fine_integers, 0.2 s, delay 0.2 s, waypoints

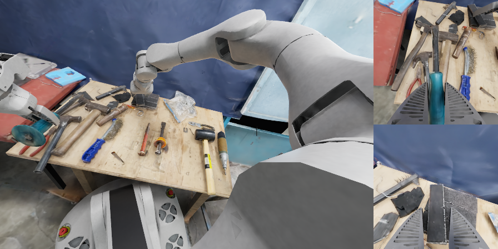R 601 -163 58, 58 -7 -81, -12 -99 0, 62. L 378 188 132, 31 -22 -92, -41 -91 8, 39. Base. Head -27 47. Camera -114 -3 577, 59 -44 -68, -40 -89 23
60076,-16268,5755,29499,-1711,9606,6221,37818,18832,13211,28753,-5890,5281,3918,0,0,0,-4784,8236

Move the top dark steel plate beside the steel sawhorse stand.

60067,-16246,5027,29603,-1798,9531,6394,37798,18819,13260,28733,-5937,5295,0,-40,7,-10,-4791,8165
